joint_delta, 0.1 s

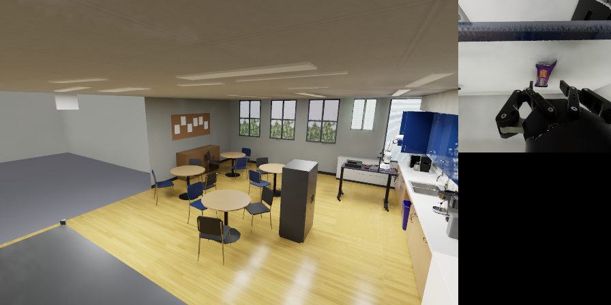R joints 10 0 -2 -86 -7 125 8, 691 86 694, 64 1 -77, -1 100 0, 68. Camera -350 -6208 1535, -54 82 -21, 83 55 0

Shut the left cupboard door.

R501427509429489501513499
